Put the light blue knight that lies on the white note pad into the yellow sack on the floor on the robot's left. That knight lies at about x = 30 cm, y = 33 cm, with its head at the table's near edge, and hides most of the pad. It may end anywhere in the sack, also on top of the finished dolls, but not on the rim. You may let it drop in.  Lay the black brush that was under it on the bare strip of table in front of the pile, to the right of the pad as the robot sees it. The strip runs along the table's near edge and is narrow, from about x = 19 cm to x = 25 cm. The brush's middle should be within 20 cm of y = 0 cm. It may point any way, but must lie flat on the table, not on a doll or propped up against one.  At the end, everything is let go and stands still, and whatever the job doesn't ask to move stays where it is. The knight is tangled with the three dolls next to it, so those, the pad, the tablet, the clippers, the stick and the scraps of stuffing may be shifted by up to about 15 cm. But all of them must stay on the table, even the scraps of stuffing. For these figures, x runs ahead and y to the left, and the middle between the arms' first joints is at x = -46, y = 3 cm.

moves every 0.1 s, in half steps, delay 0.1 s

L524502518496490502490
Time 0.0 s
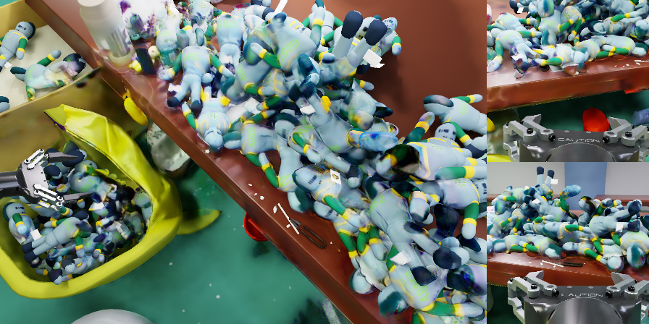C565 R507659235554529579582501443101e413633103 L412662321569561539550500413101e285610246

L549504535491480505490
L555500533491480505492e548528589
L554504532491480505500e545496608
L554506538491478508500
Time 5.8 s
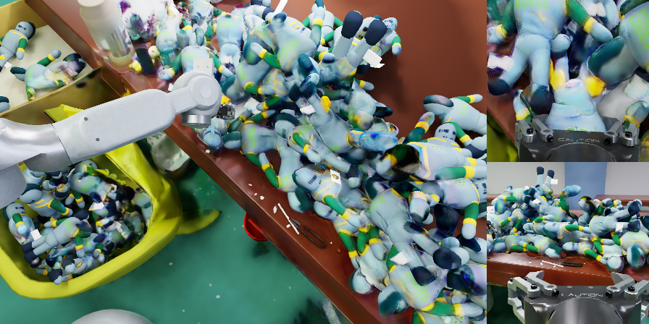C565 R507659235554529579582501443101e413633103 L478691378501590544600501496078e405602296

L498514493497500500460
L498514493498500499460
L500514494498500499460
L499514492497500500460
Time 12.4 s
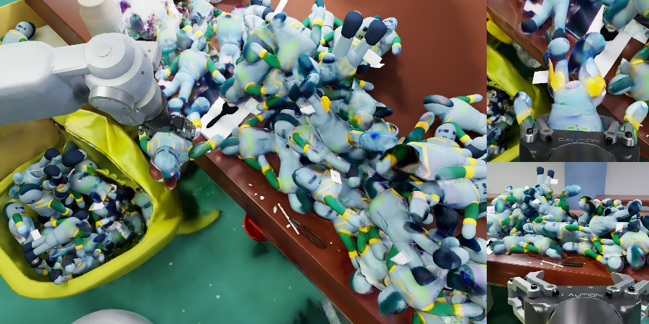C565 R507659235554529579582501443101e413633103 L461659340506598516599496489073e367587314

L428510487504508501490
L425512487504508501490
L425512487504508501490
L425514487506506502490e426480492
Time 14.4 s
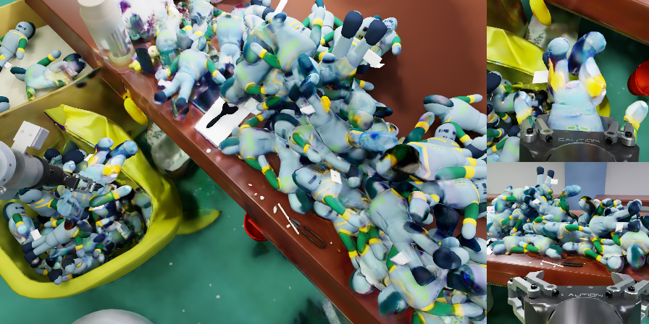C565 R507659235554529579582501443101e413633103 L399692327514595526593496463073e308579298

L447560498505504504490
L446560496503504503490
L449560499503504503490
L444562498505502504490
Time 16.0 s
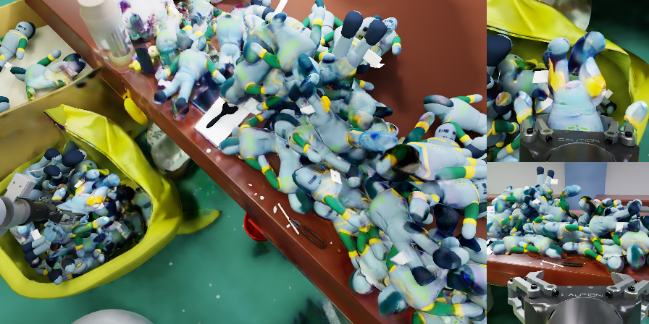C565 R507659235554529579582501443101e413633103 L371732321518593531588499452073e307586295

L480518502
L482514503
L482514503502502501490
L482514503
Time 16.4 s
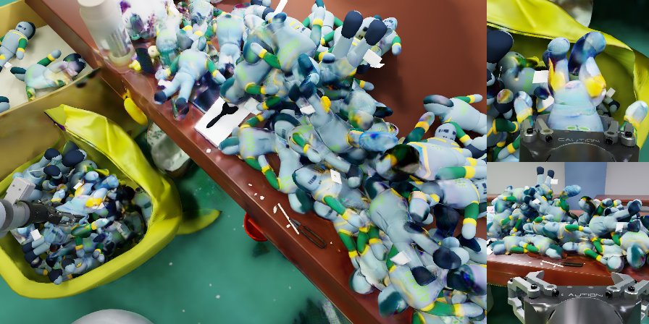C565 R507659235554529579582501443101e413633103 L369735321518593531588499452073e307588295

L482514503
L485508503
L489504504
L491502505
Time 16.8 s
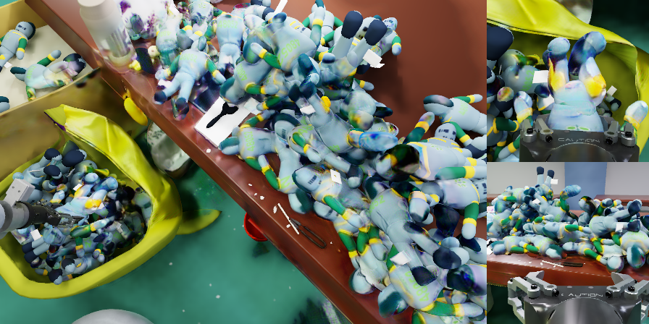C565 R507659235554529579582501443101e413633103 L368736320519593531587499451072e308589295

L491502505
L491502505
L492502504
L493502502
L494500500
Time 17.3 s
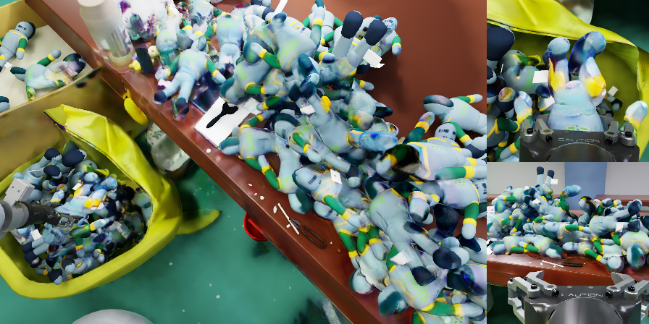C565 R507659235554529579582501443101e413633103 L367737321518593531587499451072e308589295

hold
L497500500502500501529
L497500503502500501529
L500500500500502500524
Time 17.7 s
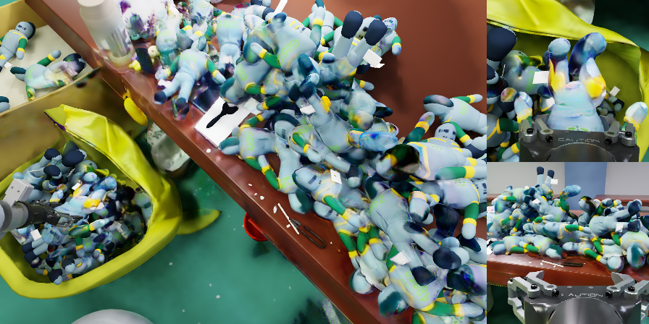C565 R507659235554529579582501443101e413633103 L367737321518593532587500451075e308589295

L501500498500502500508
hold
hold
hold
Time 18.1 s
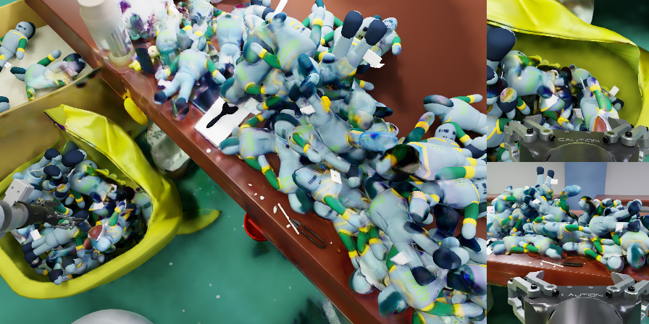C565 R507659235554529579582501443101e413633103 L367737321518593532587500451100e308589295

hold
hold
hold
hold
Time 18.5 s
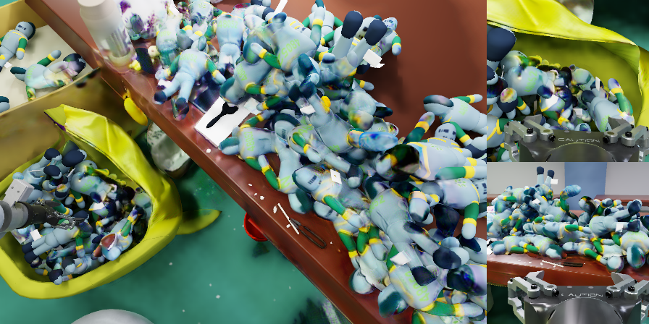C565 R507659235554529579582501443101e413633103 L367737321518593532587500450100e307588295

hold
L531466510501502498495
L563432521501504498495
L588414532504504495490
L586416528502504494492
L580418523501506496489
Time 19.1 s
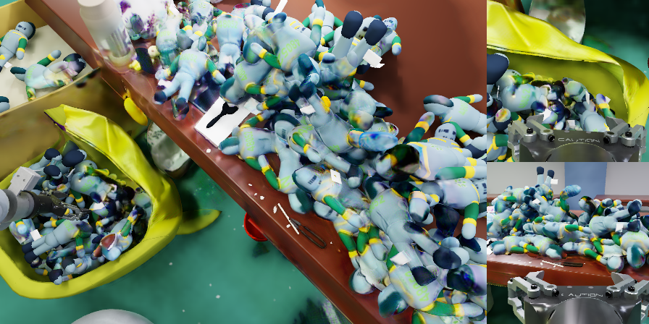C565 R507659235554529579582501443101e413633103 L378724325519593532585501448092e307585295

L581414528503506497493
L582416527504506495490
L582416527504504495493
L582418527503504497489
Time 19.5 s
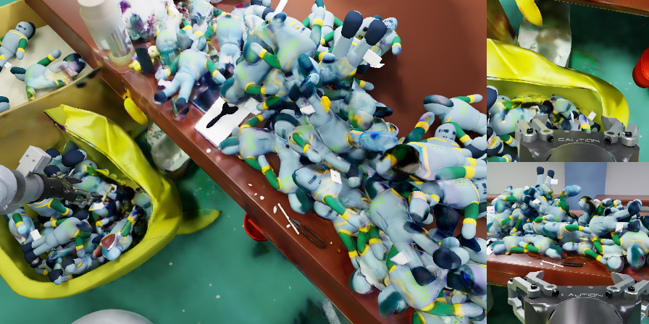C565 R507659235554529579582501443101e413633103 L392710330521592533583500445082e307582296

L588418529502506494492e515514507
L588424532504506495488e522522511
L587430533503506497492
L582444532501506496489
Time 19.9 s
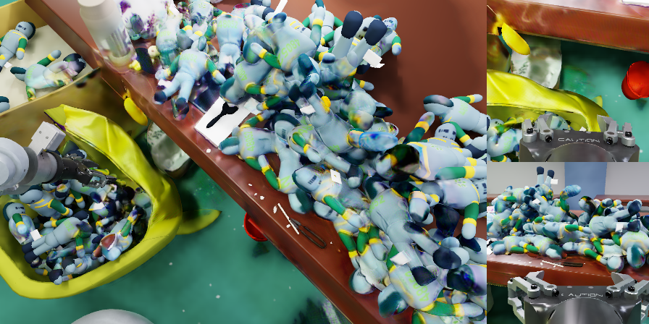C565 R507659235554529579582501443101e413633103 L407694336523591534581501442069e310584298

L567458535503502497492
L559468529503502497495
L541476519
L540480523501502498493
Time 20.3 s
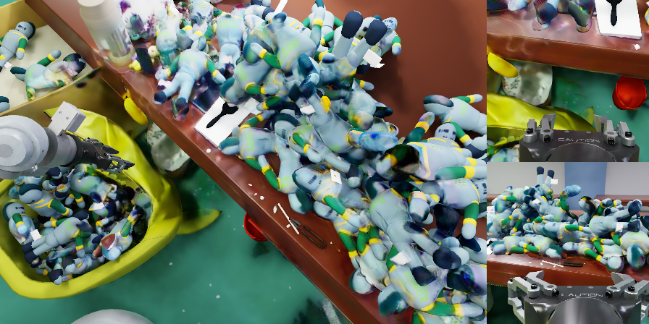C565 R507659235554529579582501443101e413633103 L423684342527590534579500439059e319588303

L552480528500504500493
L567472535503502497495
L541482526
L542490522500502497493e537492518
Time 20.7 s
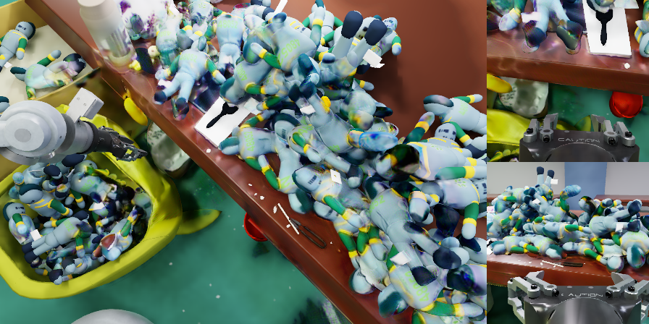C565 R507659235554529579582501443101e413633103 L433680347528589535578500437052e327590306

L552490531500504500493e550490521
L566486537501504498495
L540494523
L539496528500500500494
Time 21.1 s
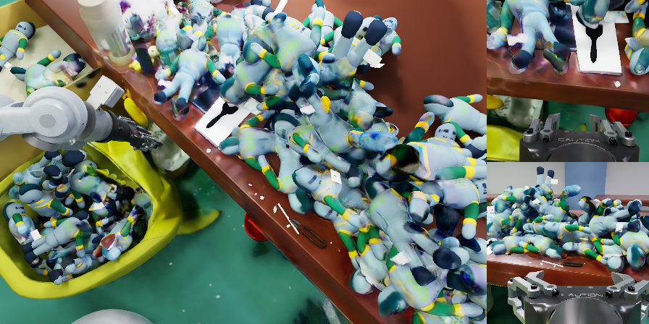C565 R507659235554529579582501443101e413633103 L443677353530589534576500435046e336590310

L554496535500502500494e557490516
L569494539501502496500e566484518
L537500528
L537506528500502500494
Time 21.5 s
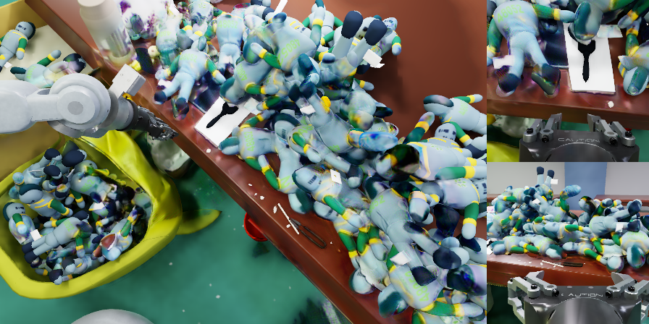C565 R507659235554529579582501443101e413633103 L454677359531589534575500434040e346589312

L554506535500504500494
L560504540e569482511
L537504531e549472510
L527504527503500500494
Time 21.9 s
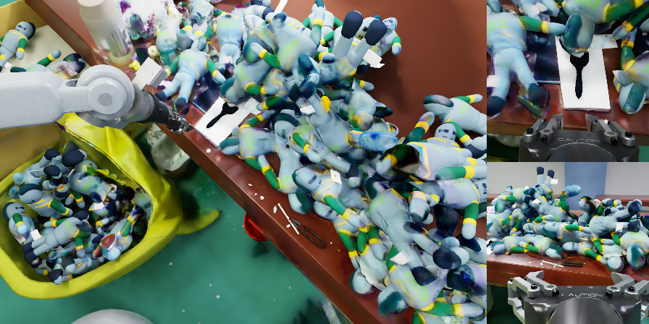C565 R507659235554529579582501443101e413633103 L464678364532589534573500432035e357588314

L529506522501502498494
L531504519
L525502521e537476502
L521500515e533468504
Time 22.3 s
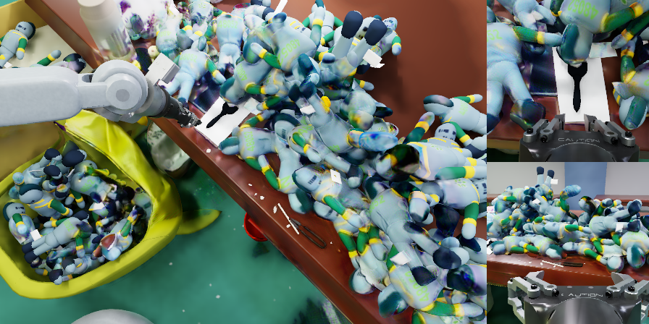C565 R507659235554529579582501443101e413633103 L468679368532588534573500431029e363587314

L514498514
L512502510
L514502509
L515502507e526478501
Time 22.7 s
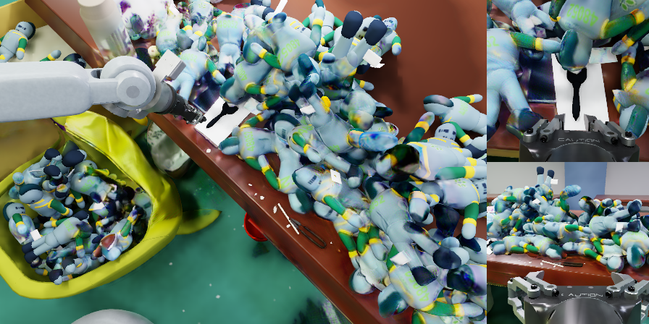C565 R507659235554529579582501443101e413633103 L472680371532588534573500432029e369582314

L515502507501502498500e526472501
L511496509
L503500503
L506498500
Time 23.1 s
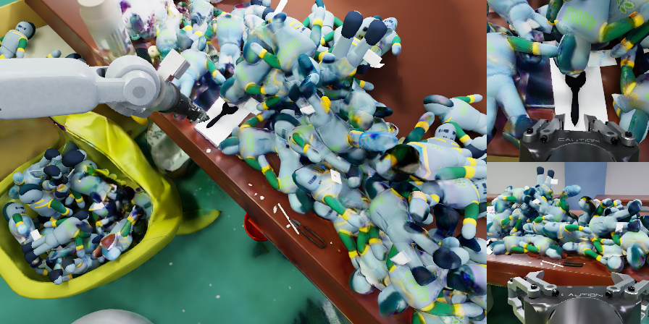C565 R507659235554529579582501443101e413633103 L474680372532588535572501431029e372580314

L506498500
L506498500
L504498498
L504498498
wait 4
L511524512
L520542520
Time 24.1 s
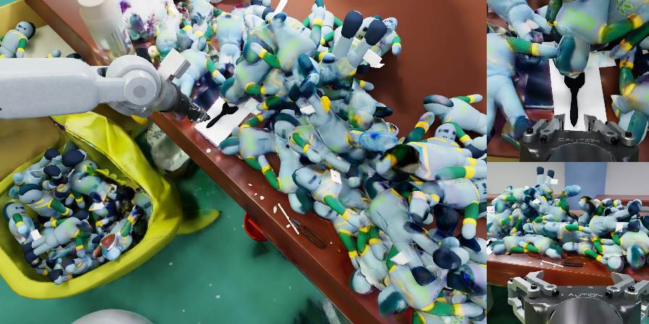C565 R507659235554529579582501443101e413633103 L474680372533588534572500431029e373580314

L509540518
L503530521
L508528522e539502491
L506532515e540502489
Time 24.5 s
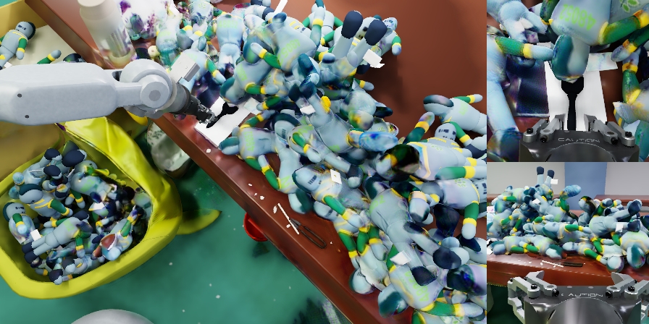C565 R507659235554529579582501443101e413633103 L479687375534588534572499431029e380583312

L501522517
L503516515
L499520507
L498518506
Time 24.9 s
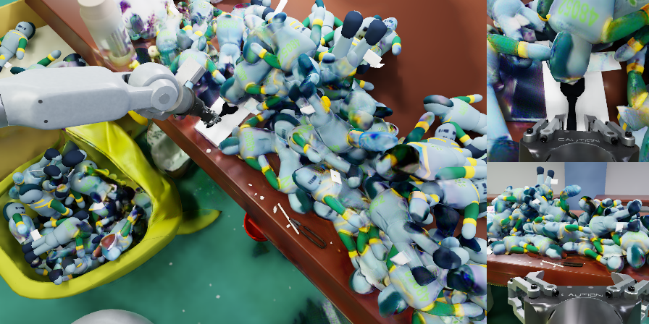C565 R507659235554529579582501443101e413633103 L481691377534588534572499431029e387584310

L499514507e521498494
L499516507e522496492
L499512510
L499508507
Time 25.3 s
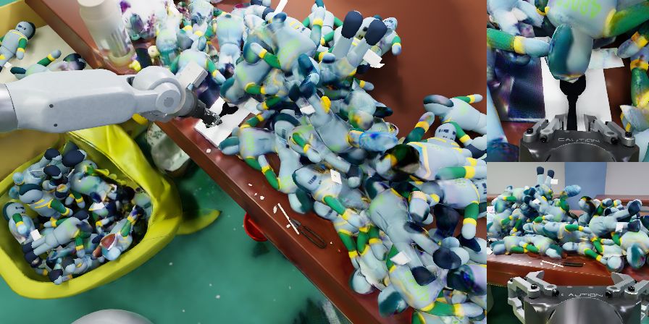C565 R507659235554529579582501443101e413633103 L481694378533588534572500431029e390585309

L497508503499498502470
L496506502499500502470
L497502500500500500482
L494504500502500501483
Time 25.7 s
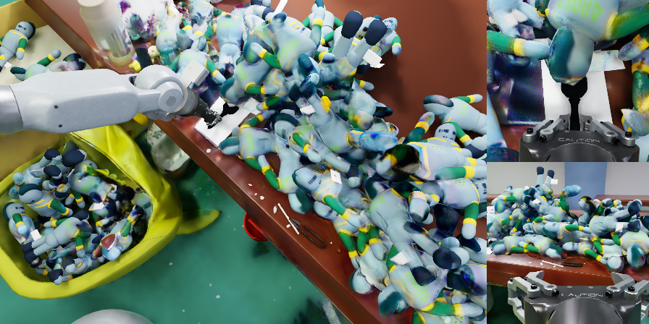C565 R507659235554529579582501443101e413633103 L482694379533588534572499431017e391586308

L493504502500500503483
L496502502
L496502502
hold
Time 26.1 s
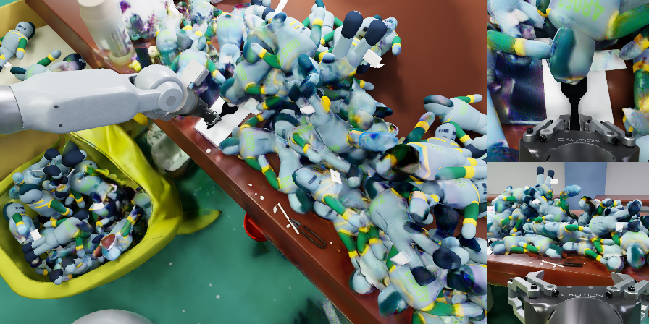C565 R507659235554529579582501443101e413633103 L481694379533588534572500431017e391585309

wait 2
L486498483
L471494466
L464492446
L466490435
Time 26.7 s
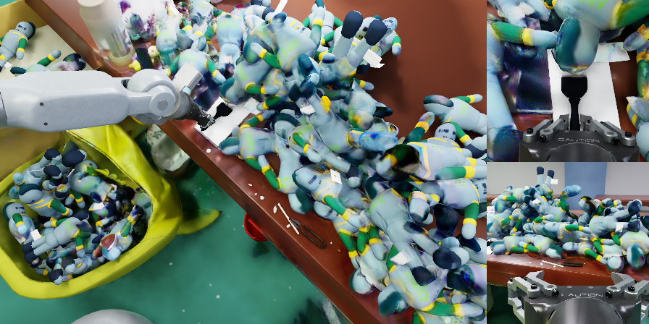C565 R507659235554529579582501443101e413633103 L476694376531588535573502432017e385583311

L481490451
L489470457498510496490
L488448456500518497490
L491426461498528499490
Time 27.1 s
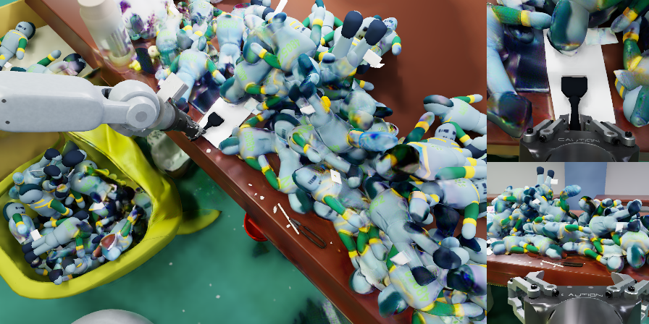C565 R507659235554529579582501443101e413633103 L470691367533588533570501428017e374577314

L501416462498534499490
L503444484500520497490
L504484493e498478499
L500502494e508488499
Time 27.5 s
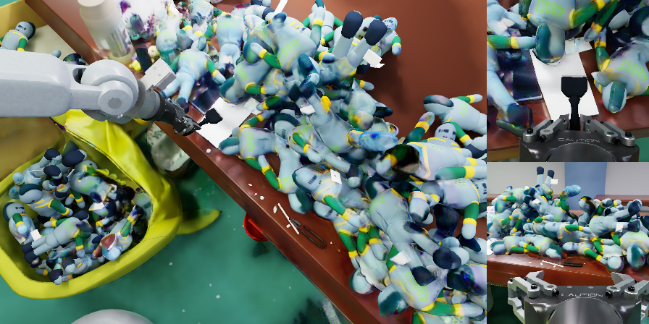C565 R507659235554529579582501443101e413633103 L469679362539588527557500418017e366569315

L506492500
L508492499
L507494498
L506496500
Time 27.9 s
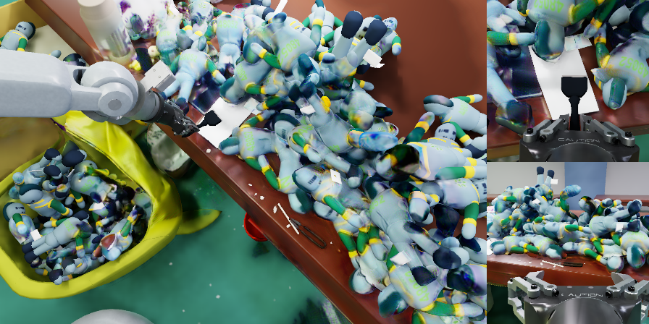C565 R507659235554529579582501443101e413633103 L469679361539588527557500418017e366568315

L504496501
L503496500
hold
hold
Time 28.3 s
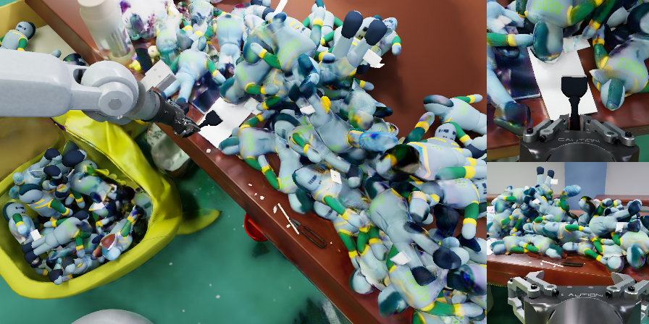C565 R507659235554529579582501443101e413633103 L470679361539588526556499417017e366567315

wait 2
L508498491504516501490
L514494480509532502490
L515494473507536504490
L515494473507536504490
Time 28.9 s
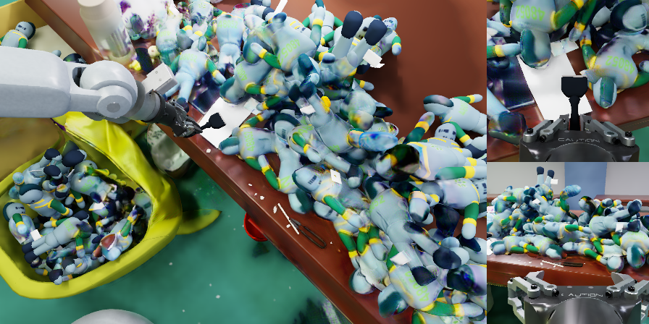C565 R507659235554529579582501443101e413633103 L472677359543587524544503410017e367566315

L516496474507536504490e522468495
L516498474507536504490e528468495
L512500479509538505490
L511502481507536504490
